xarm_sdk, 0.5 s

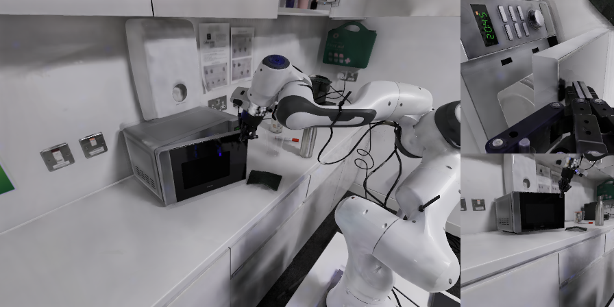R 529 -69 238, 47 -15 -87, -82 30 -49, 0. Camera 17 523 626, 60 -62 -51, -72 -70 0
arm.set_servo_cartesian([528.9, -69.5, 238.0, -150.6, 0.9, -109.6])
arm.set_gripper_position(0)

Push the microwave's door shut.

arm.set_servo_cartesian([596.8, -104.2, 248.8, -148.3, 0.0, -109.6])
arm.set_gripper_position(3)
